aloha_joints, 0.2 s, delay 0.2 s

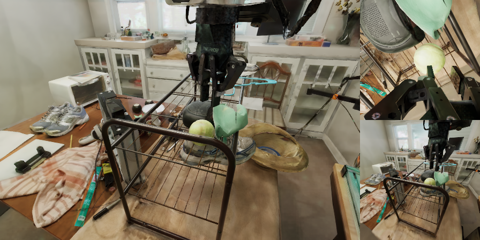R joints 105 39 -102 -108 38 97 -75, 511 201 441, -1 1 -100, -94 35 1, 31. Camera 378 535 602, 46 -72 -52, -85 -53 -1
[1.831, 0.677, -1.784, -1.877, 0.656, 1.690, -1.311, 0.35]

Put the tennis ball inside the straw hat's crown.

[1.805, 0.675, -1.751, -1.840, 0.656, 1.685, -1.291, 0.35]
